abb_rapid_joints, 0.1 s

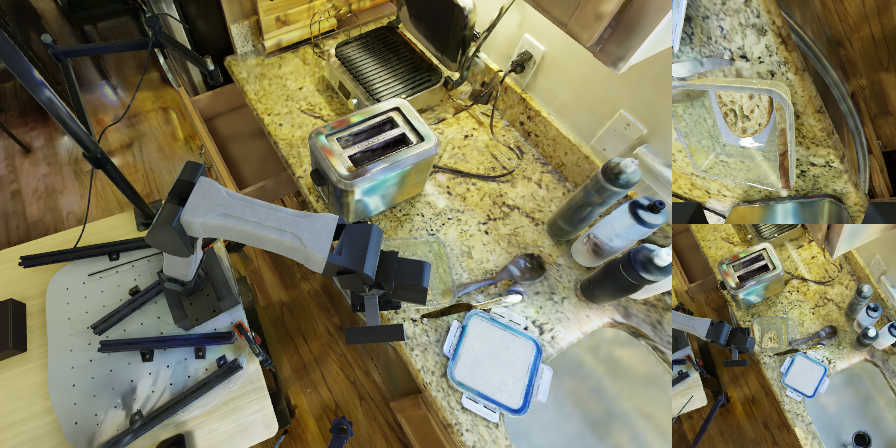R joints -43 111 103 -71 -15 75, 349 -206 166, 31 8 -95, -86 45 -24, 33. Camera 156 -398 826, 22 40 -89, 88 -48 0
MoveAbsJ [-42.8,111.3,102.6,-71.1,-15.4,74.6], vmax, fine, tool0;
g_MoveTo 33.0;

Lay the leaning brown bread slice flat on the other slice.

MoveAbsJ [-41.2,113.0,97.6,-67.3,-15.1,75.1], vmax, fine, tool0;
g_MoveTo 32.3;
